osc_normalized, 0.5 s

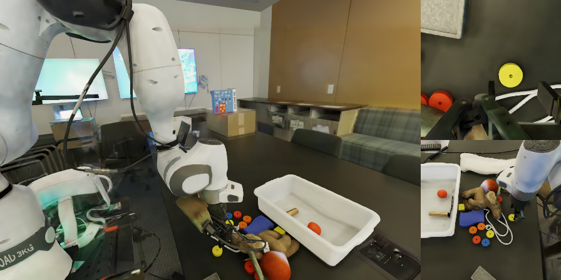R 455 -22 63, -1 0 -100, -20 98 0, 50. Camera 277 -432 553, 38 88 -30, 91 -41 -5

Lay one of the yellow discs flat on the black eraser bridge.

[-0.001, 0.000, -0.053, 0.000, 0.000, 0.000, -0.19]
